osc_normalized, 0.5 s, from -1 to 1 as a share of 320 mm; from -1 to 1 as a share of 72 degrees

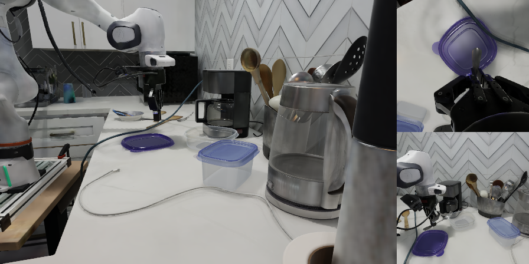R 516 -54 93, 3 0 -100, 22 98 0, 12. Camera 564 -936 272, 10 96 -26, 99 -11 1

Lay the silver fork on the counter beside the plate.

[-0.107, 0.305, 0.014, 0.003, 0.007, 0.066, 0.99]
